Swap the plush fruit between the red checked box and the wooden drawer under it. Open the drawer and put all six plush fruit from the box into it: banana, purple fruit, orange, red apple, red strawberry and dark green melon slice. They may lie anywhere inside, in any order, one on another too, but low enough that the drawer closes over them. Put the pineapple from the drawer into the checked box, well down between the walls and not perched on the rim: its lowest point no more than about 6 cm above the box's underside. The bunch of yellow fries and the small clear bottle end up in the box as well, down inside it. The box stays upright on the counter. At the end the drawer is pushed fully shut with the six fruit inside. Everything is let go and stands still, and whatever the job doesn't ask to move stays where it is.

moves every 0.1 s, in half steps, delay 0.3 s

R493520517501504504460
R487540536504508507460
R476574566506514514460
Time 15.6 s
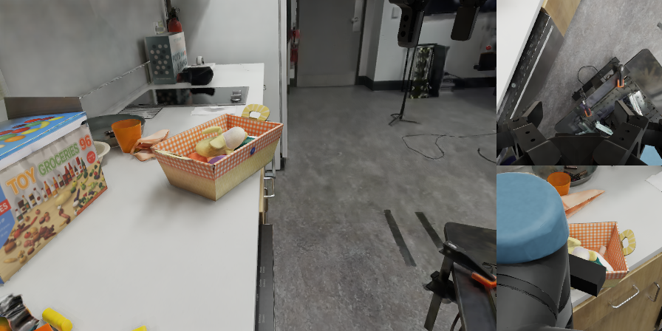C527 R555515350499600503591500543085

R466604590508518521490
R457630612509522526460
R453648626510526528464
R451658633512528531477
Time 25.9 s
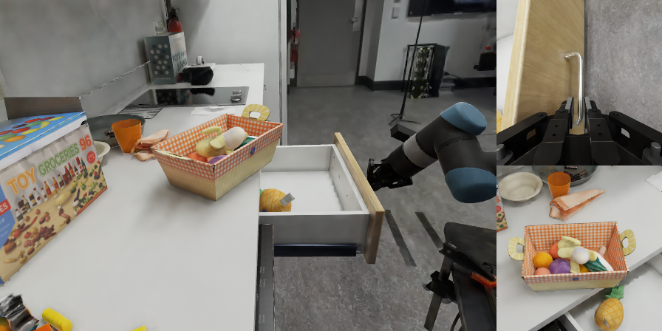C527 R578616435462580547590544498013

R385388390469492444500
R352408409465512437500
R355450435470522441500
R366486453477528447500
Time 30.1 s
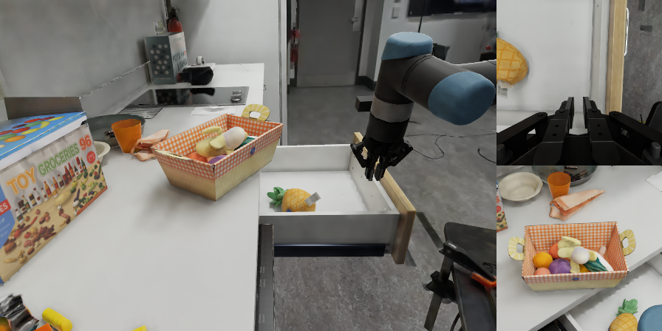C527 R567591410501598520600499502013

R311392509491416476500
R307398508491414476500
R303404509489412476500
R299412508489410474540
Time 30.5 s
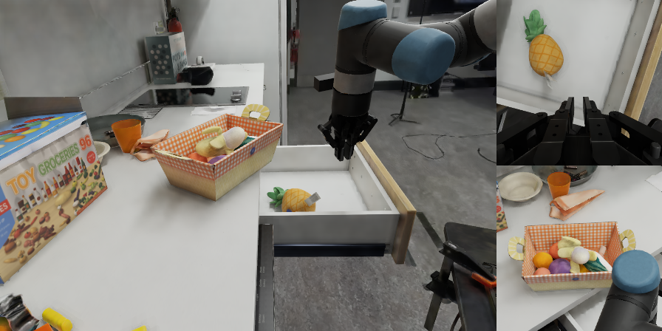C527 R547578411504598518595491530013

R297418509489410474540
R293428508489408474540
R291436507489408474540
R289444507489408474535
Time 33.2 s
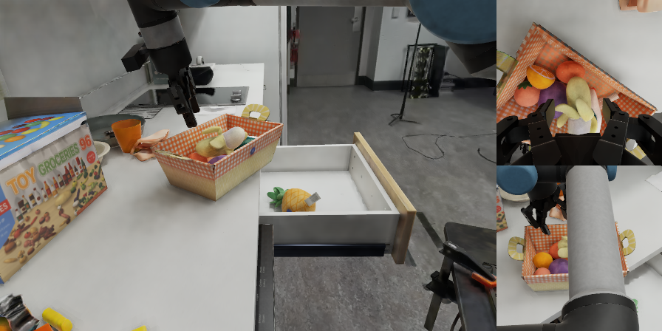C527 R467557417519597517498484599058

R519568514
R514548510
R510530507
R506518506502502501460
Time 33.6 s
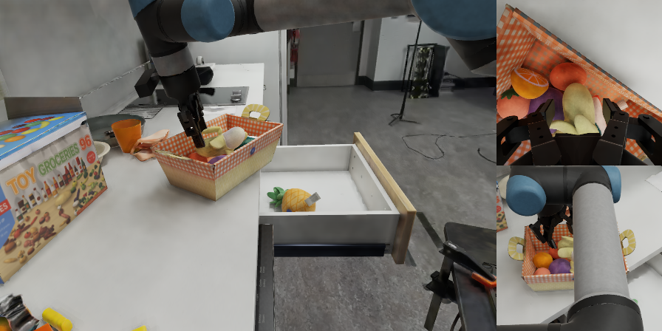C527 R470570419519597516498484599058

R505510504502502501460
R505504504502502501460
R505502504
R503500503500500500460
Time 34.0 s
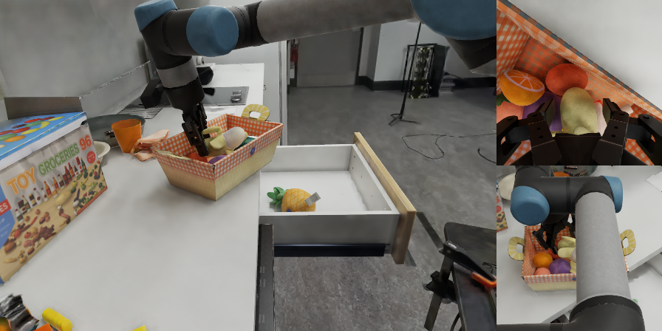C527 R471574420519597516499484599058

R503498503500500500465
R503496503500500500468
R501496502500500500468
R502496501500500500468
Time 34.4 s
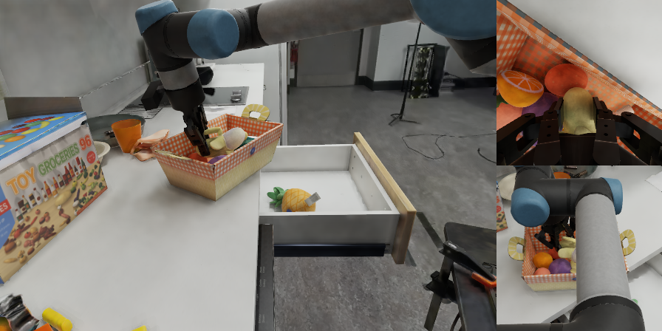C527 R471575420519597517499483599032

hold
hold
hold
hold
hold
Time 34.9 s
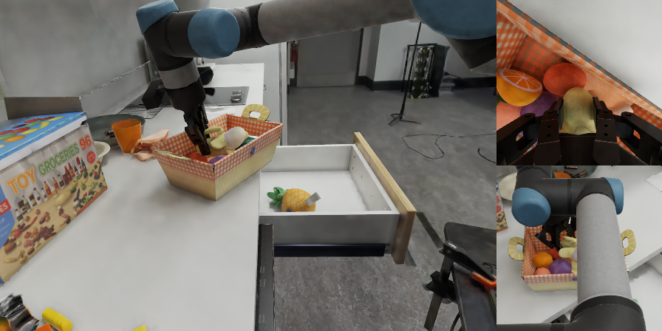C527 R471575420519597517499483599032

hold
hold
hold
hold
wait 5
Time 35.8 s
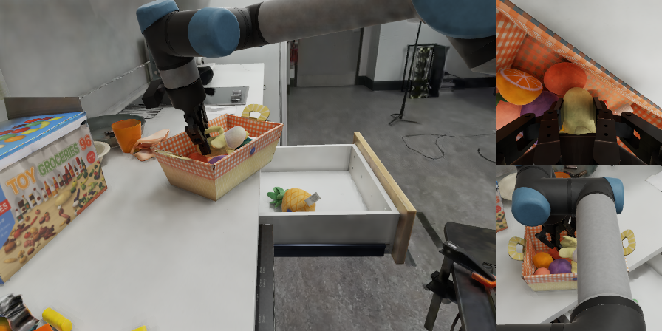C527 R472575420519597517499483599032

hold
hold
R493474496
R488446490
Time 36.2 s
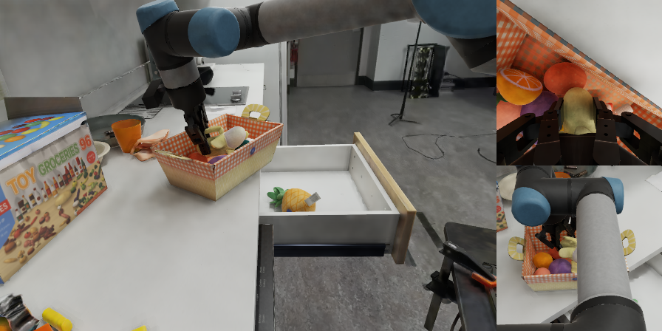C527 R472575420519597517499483599032

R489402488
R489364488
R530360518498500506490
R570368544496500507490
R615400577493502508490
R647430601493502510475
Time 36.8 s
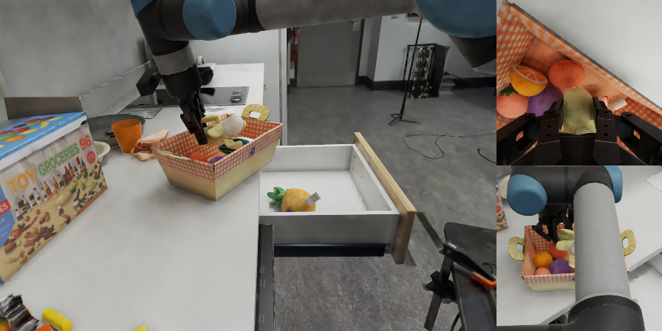C527 R470565419519597516499484599032

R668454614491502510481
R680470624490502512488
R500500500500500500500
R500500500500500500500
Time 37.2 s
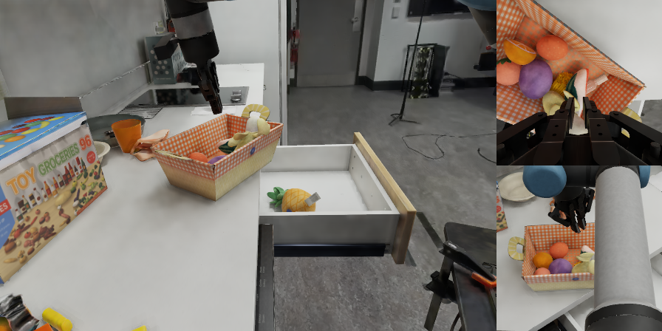C527 R482552427516598514500486599007

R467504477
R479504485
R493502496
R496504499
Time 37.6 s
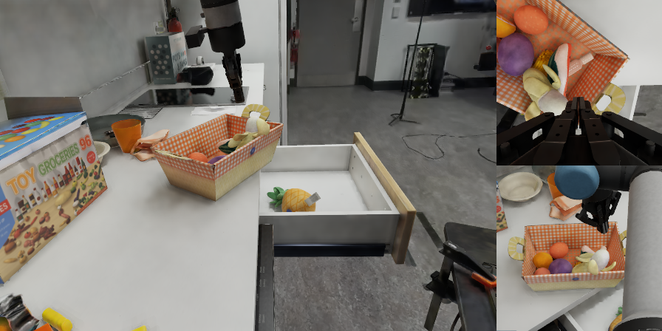C527 R491550433514598512500487599001

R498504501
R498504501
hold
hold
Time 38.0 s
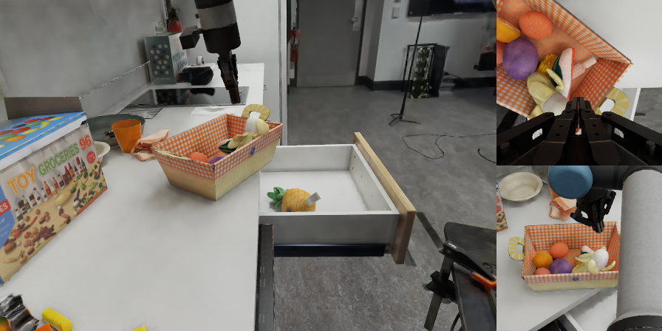C527 R490550432515598513500487599001

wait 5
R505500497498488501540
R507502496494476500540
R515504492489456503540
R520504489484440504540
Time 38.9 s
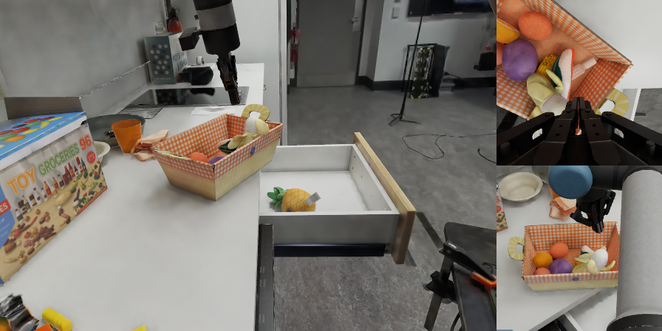C527 R489551432515598513500487599001

R525506487480424504540
R530506484478414504540
R532506483475406505540
R532506483474402504537
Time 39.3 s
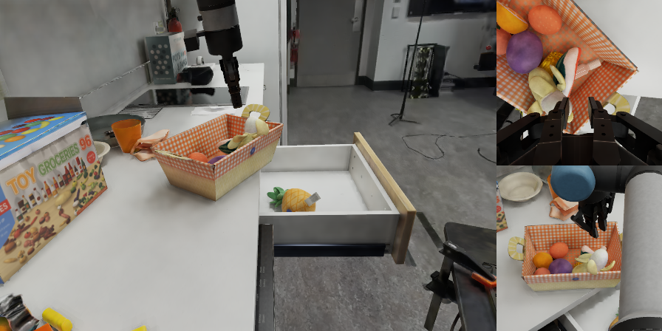C527 R490552431513599511485491598031

R534508483474402504531
R534508483474400504520
R532508483475406505506
R531506482475412505500
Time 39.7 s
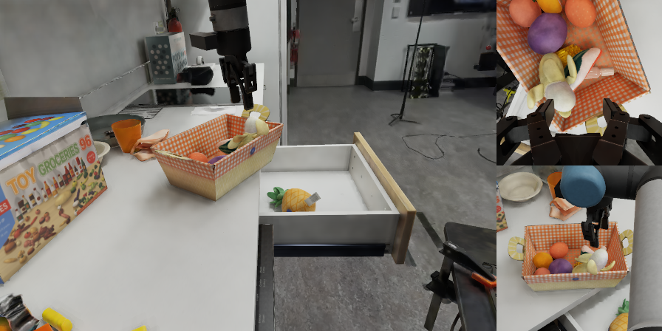C527 R494553429509600505449500586065

R527504485480428504500
R522502488484442504500
R517500491489460503500
R512500493493476502500
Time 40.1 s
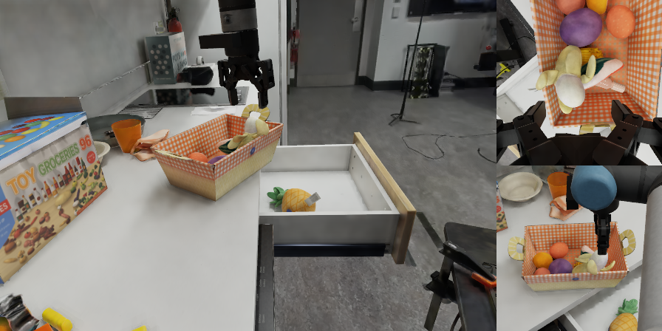C527 R497554428507600497420507560078

R507498496496486501500
R505498497498494501500
R503496497
R502496499
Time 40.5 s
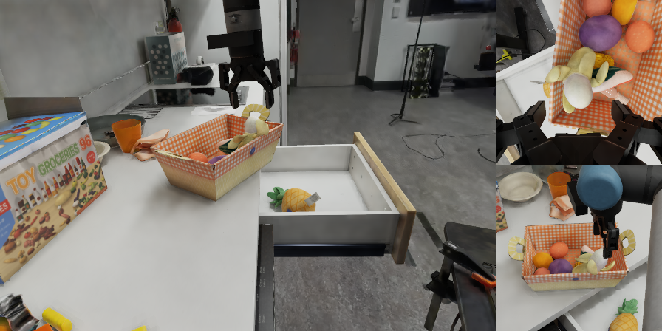C527 R499555427507600493410509543078

R502496499
hold
hold
hold
